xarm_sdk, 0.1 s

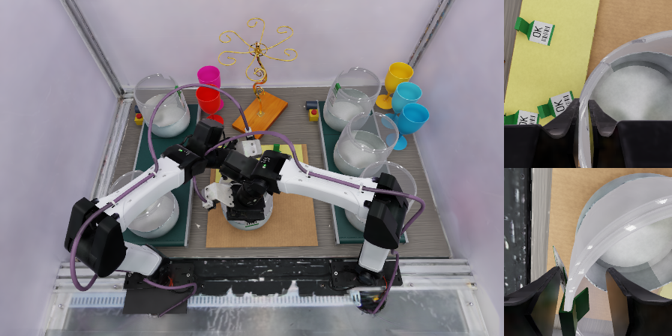R 145 37 145, -9 38 -92, 99 16 -3, 45. L 278 43 170, 25 -75 -61, -97 -19 -16, 8. Camera -169 8 955, 49 2 -87, -1 -100 -2
right.set_servo_cartesian([145.1, 37.3, 144.7, -178.0, -22.8, 98.7])
right.set_gripper_position(435)
left.set_servo_cartesian([278.4, 43.3, 169.9, -165.0, -50.7, -90.7])
left.set_gripper_position(74)

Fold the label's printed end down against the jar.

right.set_servo_cartesian([145.0, 37.1, 148.0, -178.0, -22.9, 98.3])
right.set_gripper_position(127)
left.set_servo_cartesian([278.9, 43.1, 171.2, -164.8, -50.8, -90.9])
left.set_gripper_position(0)
